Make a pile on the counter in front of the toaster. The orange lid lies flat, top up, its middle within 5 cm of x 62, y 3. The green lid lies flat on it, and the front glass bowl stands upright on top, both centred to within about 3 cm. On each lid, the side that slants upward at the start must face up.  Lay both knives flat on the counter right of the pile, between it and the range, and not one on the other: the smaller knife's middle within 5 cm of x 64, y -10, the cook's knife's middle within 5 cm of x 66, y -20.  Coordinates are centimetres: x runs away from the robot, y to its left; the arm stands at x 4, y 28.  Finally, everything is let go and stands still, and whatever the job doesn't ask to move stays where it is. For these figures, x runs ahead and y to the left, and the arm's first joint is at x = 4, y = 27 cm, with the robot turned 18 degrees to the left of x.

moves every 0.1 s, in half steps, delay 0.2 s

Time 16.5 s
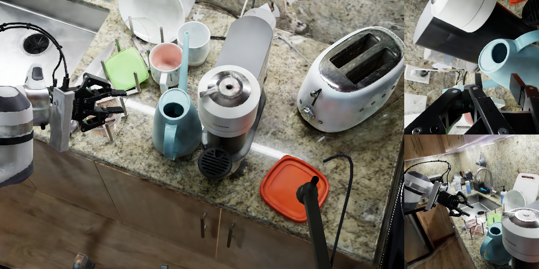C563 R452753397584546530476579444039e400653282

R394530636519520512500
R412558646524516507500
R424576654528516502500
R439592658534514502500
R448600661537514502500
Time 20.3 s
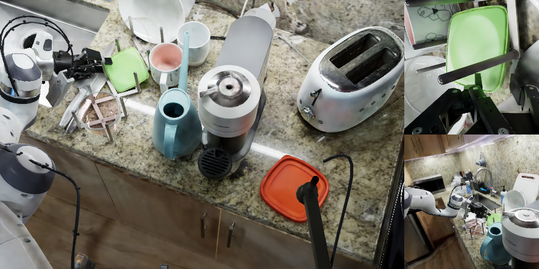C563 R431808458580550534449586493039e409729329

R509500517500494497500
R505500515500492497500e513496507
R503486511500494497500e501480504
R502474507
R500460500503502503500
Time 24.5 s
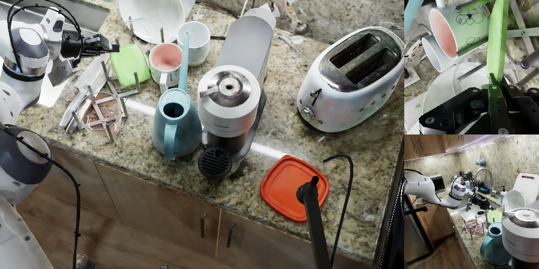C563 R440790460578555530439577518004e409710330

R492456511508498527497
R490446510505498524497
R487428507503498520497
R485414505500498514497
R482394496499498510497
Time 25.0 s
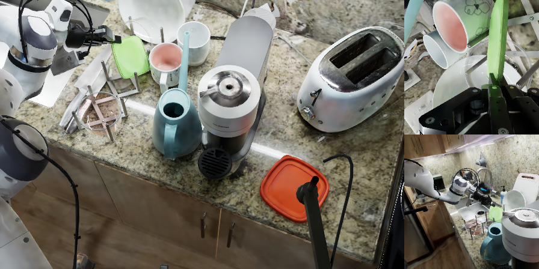C563 R442782461572562532431569521004e410699329

R478380485496496507497
R486370445487498496497
R497364408478498485497
R512376370470502474497
R521390348465502470497
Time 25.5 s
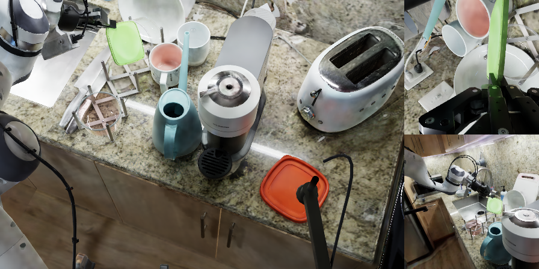C563 R441763459571563531430568521004e410686324

R532416334465504470497
R542434329465504470497
R553458326470506471497
R557474328473504471497
R560490333478502471497
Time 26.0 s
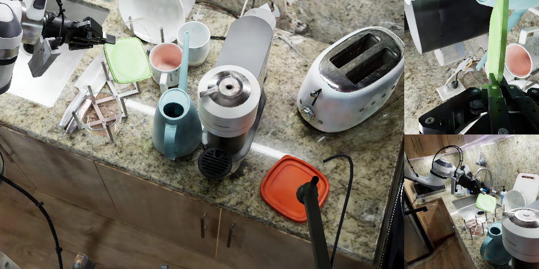C563 R447747430584552516447584509004e404668309

R562498338481502471497
R563508345487498471497
R565514352490494471497
R565524360495488473497
R567532367497484477497
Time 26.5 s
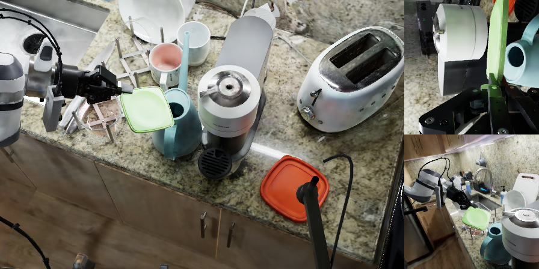C563 R460750397594533506467594494004e403658296

R571544383498478484497
R577558397500474492497e504480465
R592570422500472503497e504490484
R604576441500470508497
R617564474497472514497
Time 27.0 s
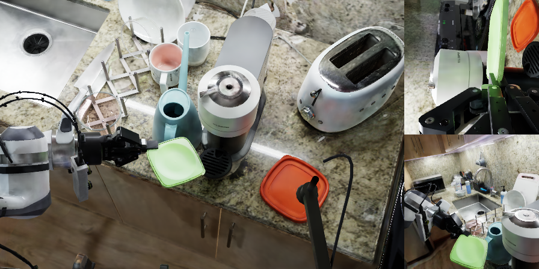C563 R476761367597518515485598484004e402654288

R627552500495474514497
R638534527493480513497
R645520545493482510497
R651518554493484507497
R655522558492486506497
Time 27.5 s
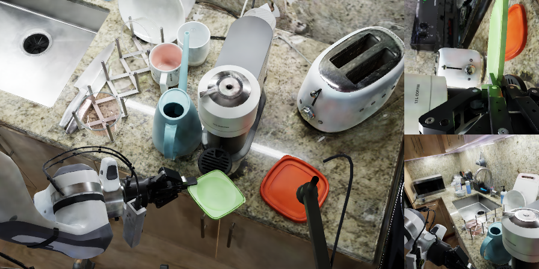C563 R499776354591528530481594472004e404655292

R660534562494486503497
R663548568499484501497
R656562572507480501497
R647574575511476503497
R626572588517472502497
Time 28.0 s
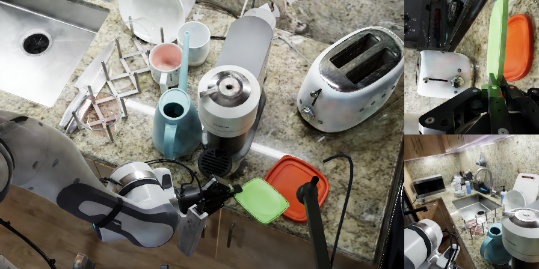C563 R525784352586536536478590463004e413663310

R608570598518472504497
R581558609517478502497
R563548613514484500497
R544528601511488497497
R533512584508492497497
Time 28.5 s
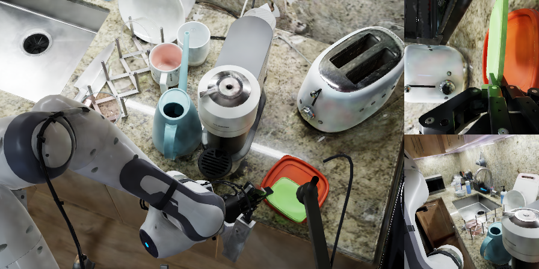C563 R543797358579537548478591465004e428676326

R527502567507494496497
R525498558507494496497
R524496553507496496497
R525494552507496496497
R524494548506496497497
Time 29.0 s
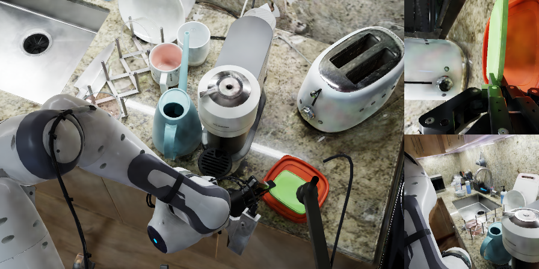C563 R545800363578537551479592466004e429681330

R518496539506496497497
R510498527
R502500516
R496500507
R494498500
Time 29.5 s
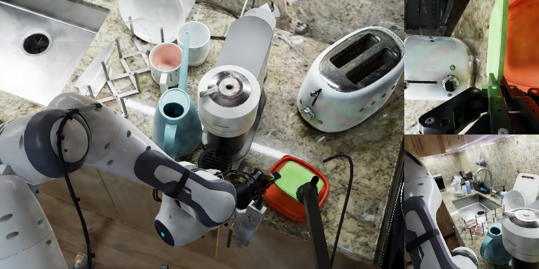C563 R549799369578534553481593469004e431683331

R494498497
R496496496
R496496496
R496496496
R496496496
R497496497
R496496499
R496496499
R496496501
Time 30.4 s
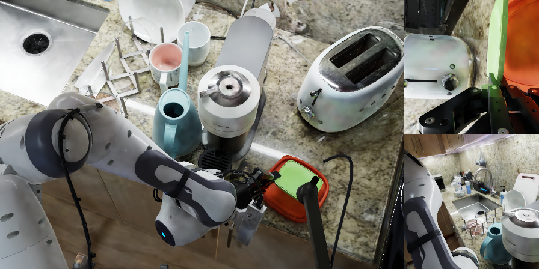C563 R548800369578534553481593469004e432683331

R497496500
R499496501
R500496500
R501496499
R501496499
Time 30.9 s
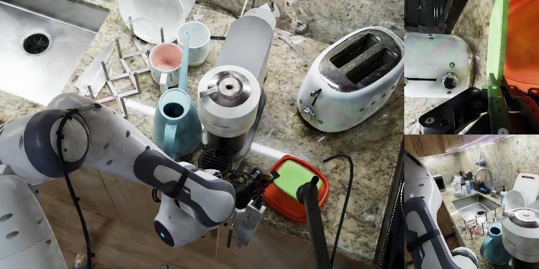C563 R548800369577534553481593469004e431683331

R504502499
R504510499
R504516499
R504520499
R504522499
R504524499
R507522498
R508522497
R508520497500502500526
R508520497500502500527
R511516500493504504525
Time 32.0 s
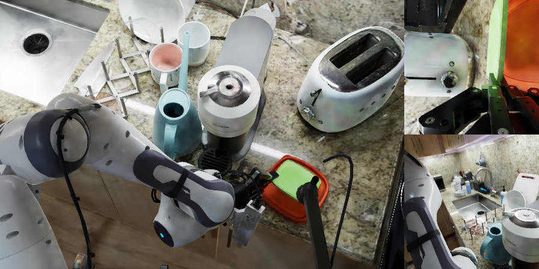C563 R547800369577534554481593469005e431683331

R514510503485506507515
R513508504479506513506
R510508507475506515500
R506504500476504513500
R500502494478504512500
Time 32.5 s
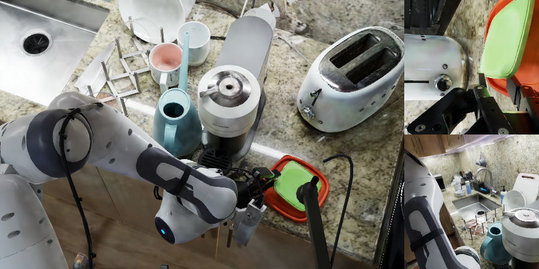C563 R548803369577539551477591465031e432683331

R493498485482504510500
R487496476485502507500e529452481
R480492469490500504500e525446477
R474488461492500503500
R465478453496500501500
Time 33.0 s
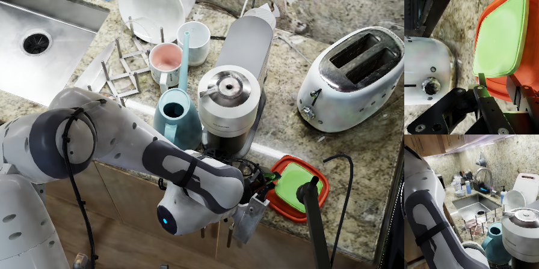C563 R548804367576547545471586458031e434681331

R459468450500498500500
R464470463e506436465
R471474478e506448470
R480480492
R484484499
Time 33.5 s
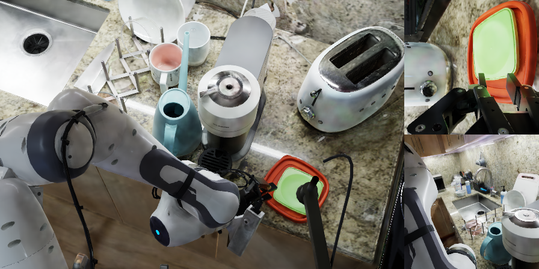C563 R544802359576548544470585457031e435675328

R487488502
R489490503
R492490503
R493492502
R496496501
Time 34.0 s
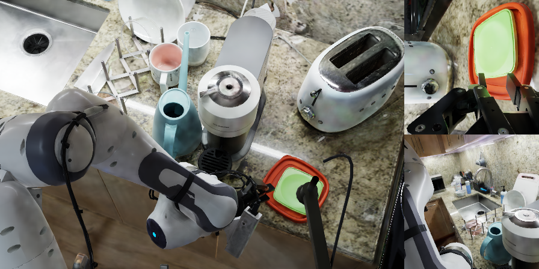C563 R543801358576548544471585457031e435672326

hold
hold
hold
hold
hold
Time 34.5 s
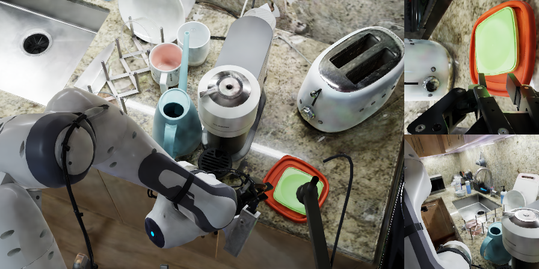C563 R542800358575548545471585456031e435670325

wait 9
R499480496498506493500
R494456494500514486500
R486424492500522477500
R474404486500528475500
R461384482500530475500e410452432
R454372478501530476500e415440415
R448364470502532480500
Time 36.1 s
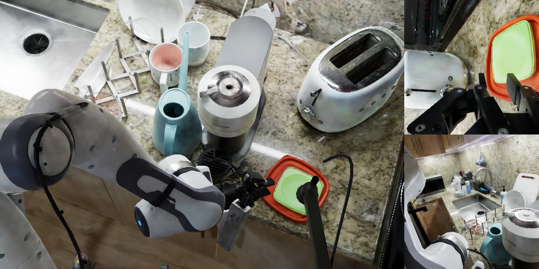C563 R542789358585538537478589460031e427668321

R445362461503534486500
R441368460504536493500
R438378460504536499500
R437388459504540501505
R438400457503542503505
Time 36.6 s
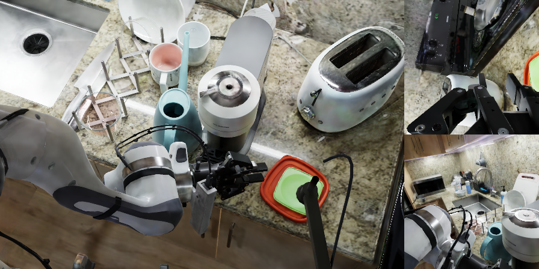C563 R534762356596521520487593466031e410660305

R433414452500546508505
R430422449499550513500
R417426445497558514500
R407428447497562514500
R390428455502566513500
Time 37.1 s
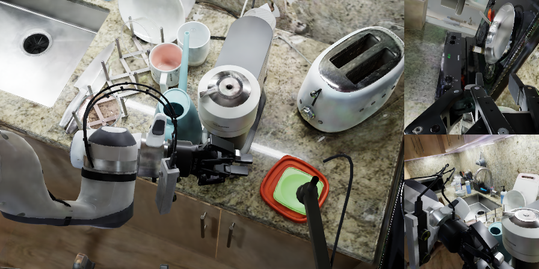C563 R523739349598516493483595474037e407649284

R379424461507570513500
R362430467513574515500
R350436475517576519500
R338448483520578525505
R334458491523578528505e501512542
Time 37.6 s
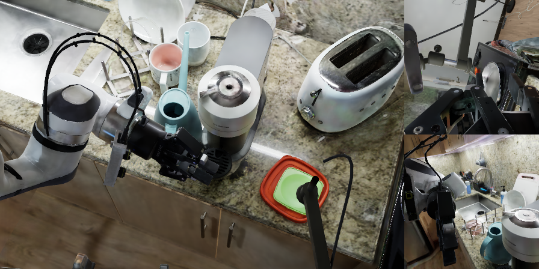C563 R503724337585519451472595486037e407647277

R339470500526578528505e500520555
R343476507526578525500
R351492523527578521500
R358508535529578516500
R372536558534576516500
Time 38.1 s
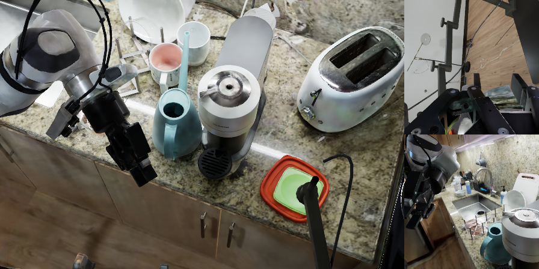C563 R473718331548537420457589516042e406649283

R385558576539574518500
R403582595544570518500
R419598608547566517500
R433610622551564513500
R443620631554562510500
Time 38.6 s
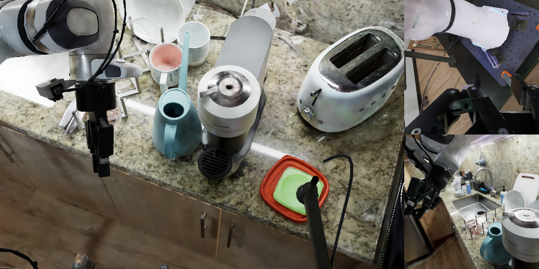C563 R450728340501559419461575554042e407653293

R449626637557564505500
R452628640558564503500
R452628642557564499500
R453626644558564495500
R456624638558562489500
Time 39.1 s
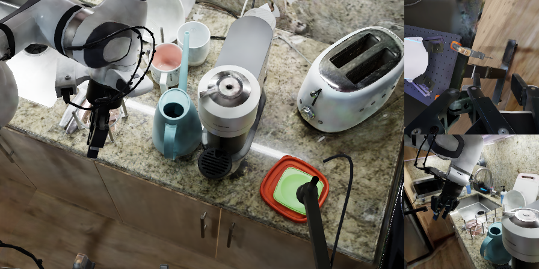C563 R439749363468581451484546587042e407656298

R457622634559562482500
R461614615557556472500
R468608600556552465500
R477604578547542465500e416558461
R483604564539534468500e423568476
